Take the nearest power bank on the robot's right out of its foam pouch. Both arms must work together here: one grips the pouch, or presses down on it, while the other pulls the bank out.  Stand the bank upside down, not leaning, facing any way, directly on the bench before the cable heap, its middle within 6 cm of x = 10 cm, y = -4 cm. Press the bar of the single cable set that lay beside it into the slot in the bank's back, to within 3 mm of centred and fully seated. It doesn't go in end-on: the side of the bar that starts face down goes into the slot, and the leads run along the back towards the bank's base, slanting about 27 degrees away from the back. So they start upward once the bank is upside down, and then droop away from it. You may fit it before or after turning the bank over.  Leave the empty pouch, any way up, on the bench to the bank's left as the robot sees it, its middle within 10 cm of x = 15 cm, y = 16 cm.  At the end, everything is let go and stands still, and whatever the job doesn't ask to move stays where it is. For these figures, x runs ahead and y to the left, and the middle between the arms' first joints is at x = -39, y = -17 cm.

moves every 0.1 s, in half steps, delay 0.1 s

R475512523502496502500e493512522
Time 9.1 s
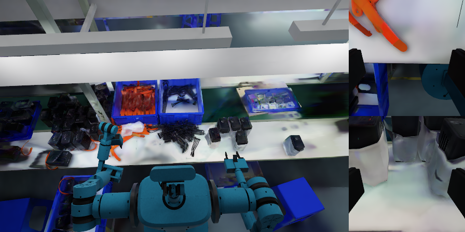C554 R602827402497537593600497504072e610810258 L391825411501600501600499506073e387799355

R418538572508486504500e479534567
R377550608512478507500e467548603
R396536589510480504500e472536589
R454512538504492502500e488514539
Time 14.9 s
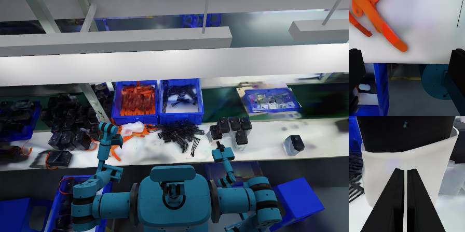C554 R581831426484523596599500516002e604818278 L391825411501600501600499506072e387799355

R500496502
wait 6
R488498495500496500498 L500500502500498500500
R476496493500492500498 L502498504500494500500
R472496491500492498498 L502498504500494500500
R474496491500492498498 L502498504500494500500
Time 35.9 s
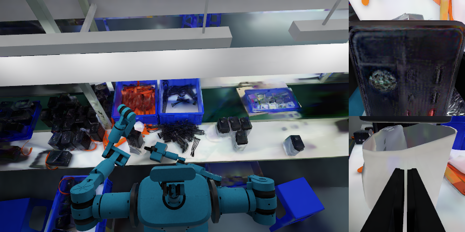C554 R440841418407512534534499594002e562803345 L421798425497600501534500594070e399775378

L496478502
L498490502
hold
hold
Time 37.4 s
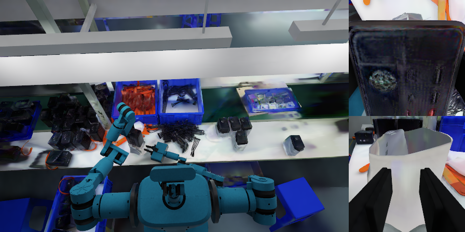C554 R443840417407512534534498594023e567805345 L422795425497600502534499594070e398772379

R518498495498500498508
R522494491496500494508
R522496491498500494500
R518488495495500484506
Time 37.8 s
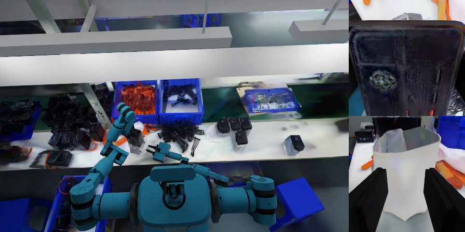C554 R447839416407515534535499594030e575806346 L422795425497600502534499594070e398772379

R514482497489500473506
R512474499491498470508
R510476496492498466506
R510472498492498466508
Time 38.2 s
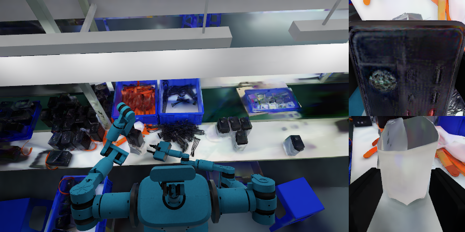C554 R450836415412535533535500594041e585799360 L422795425497600502534499594070e398772379

R510472500490498465506e496360630
R508472500492498468507e479356609
R510472504495498470505
R506474498491498472507
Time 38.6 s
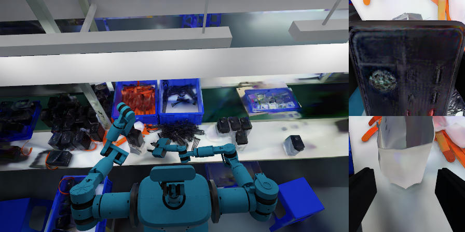C554 R452832415424559528535500594051e584773383 L422795425497600502534499594070e398772379

R506472500491498472505
R502480502497500484500e473460511
R496492500e494500498
hold
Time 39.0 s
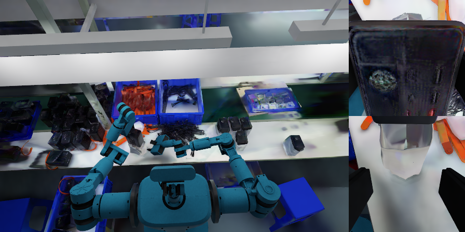C554 R453827414434570525535499594057e577756390 L422795425497600502534499594070e398772379

hold
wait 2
R500498502e500502500
R503492512500508500500e502510496
R509488524500518500500e504524492
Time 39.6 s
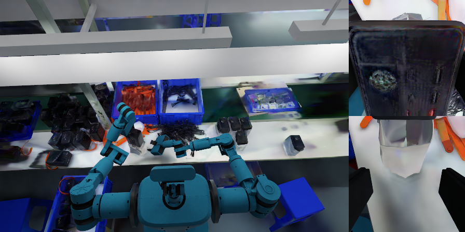C554 R453828415434571526536499593057e577758389 L422795425497600502534499594070e398772379

R516482537498524502500e509536486
R530480549496532504500e513546483
R547482562494542504500e513556477
R569488571492550502500e513562471
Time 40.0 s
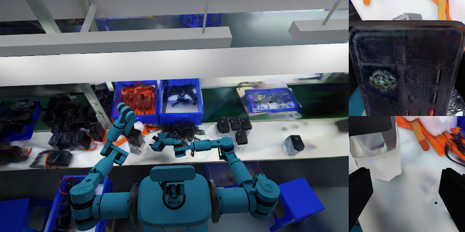C554 R459824424441571539555501584057e579766386 L422795425497600502534499594070e398772379

R592496576490556502500e514566465
R619508574486560501500e518568461
R643524565482566499500e518568457
R662538552482568497500e516568453
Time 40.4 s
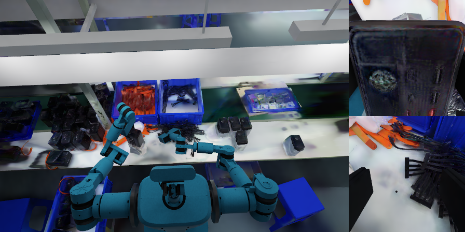C554 R481823441461574555585506552057e582779379 L422795425497600502534499594070e398772379

R673550532480568495500e516564451
R676560510478566493500e514560451
R669562492478562493500e512552451
R651560475478554493500e512546455
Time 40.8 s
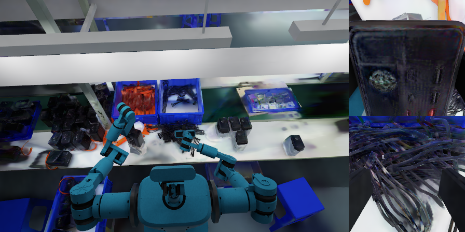C554 R519833447494583556600506502057e586792369 L422795425497600502534499594070e398772379

R626550468482544493500e510536462
R594538470486532493500e507526470
R553524480492518496500e505514482
R518510491496506500500e502506494
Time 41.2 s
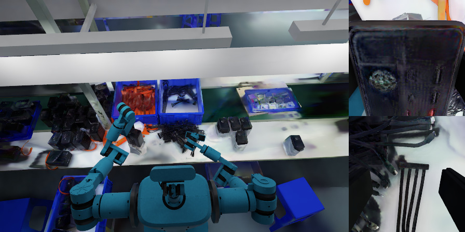C554 R542842442513588545596500473057e587799363 L422795425497600502534499594070e398772379

R504502496
hold
hold
hold
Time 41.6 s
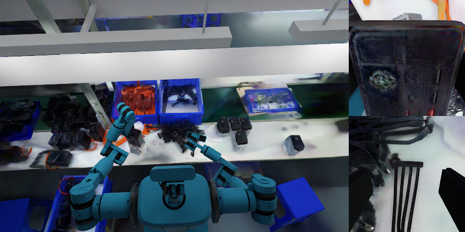C554 R544843441514589544596500471057e588799362 L422795425497600502534499594070e398772379

R498508490500502500500 L510500500500510500490
R495514480 L522500499500520500490
R495512484 L516500499500516500490
R495512486500502500500 L516500501500516500490e486488505
R493514482 L520500501500520500490e484486507
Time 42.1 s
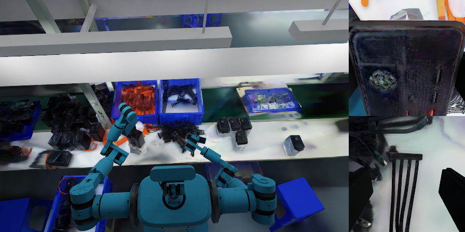C554 R543845438514589544595500470057e588801360 L425795425497600502545500590070e398771380

R495512484e508500502 L512500501500514502490
R497512484500502500500e510498504 L516500499500516500490
R499514484 L524500499500524500490
R495518484500502500500 L526500499500526500490
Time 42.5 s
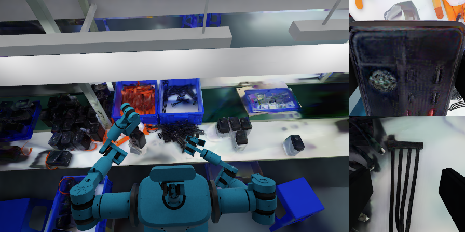C554 R542848435515589544595500468057e589802358 L428795425497600502556500583070e396769381

R497520486 L526498499500526500490e494486508
R498518490498502500500 L526498499500526500490e494484508
R498518494e504498504 L524498501500526500490
R500518500e508496506 L524500501500526500490
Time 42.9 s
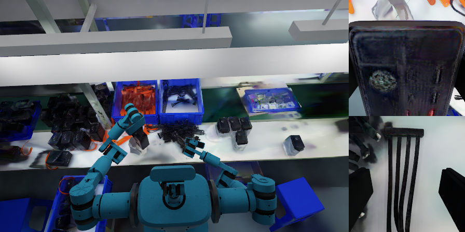C554 R541851432515589543594500467057e588803357 L434795425498600502572500569070e397766382

R506518506 L526500499500526500490
R504518508 L526500499500526500490
R504518508 L526500499500524500490
R504516508 L526500499500524500490
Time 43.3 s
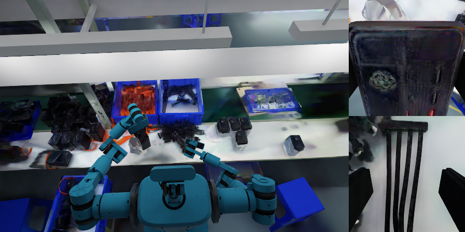C554 R542855433515589543594500467057e589803357 L439795425498600503584500554070e398765383

R504516508 L528500499500526500490
R506516506 L526500499502526500490
R506516506e512494509 L526500499502526500490
R508512504e512494509 L526500499500526500490
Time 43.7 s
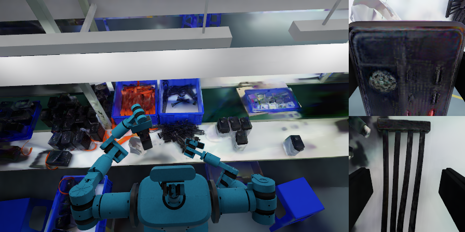C554 R542859435515589543594500467057e590803357 L445795425498600504593500537070e400763384

R512510505 L526498499500526500490
R510510502 L526500499500526500490
R510508500 L526500499500524500490
R512504499 L526500499500524500490
